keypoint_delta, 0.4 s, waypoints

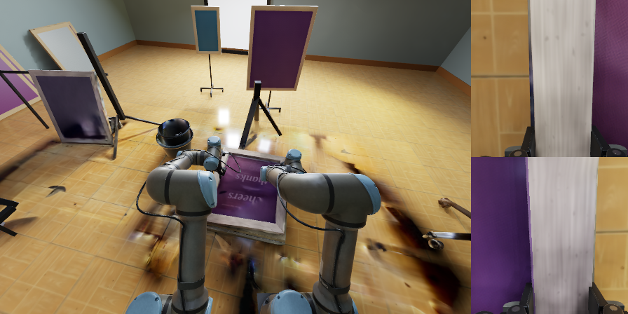R 315 986 685, 0 100 -1, 97 0 -24, 51. L -111 979 782, 0 100 1, 98 0 -22, 51. Camera 1145, 1 71 70, 100 -2 0

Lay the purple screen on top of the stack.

R502506500540500491462500509 L500508500461499507540499490
